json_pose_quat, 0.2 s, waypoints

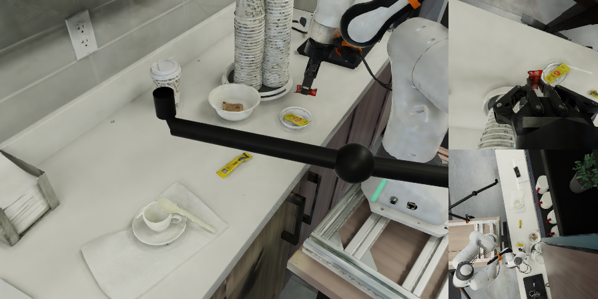R 350 -162 69, 12 6 -99, -38 93 1, 27. Camera -125 732 729, 49 -55 -68, -75 -66 -2
{"arm": {"position": [0.350, -0.162, 0.069], "rotation": [0.067, -0.191, 0.979, 0.020], "gripper": 0.027}}

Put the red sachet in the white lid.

{"arm": {"position": [0.338, -0.135, 0.069], "rotation": [0.069, -0.067, 0.995, 0.002], "gripper": 0.000}}
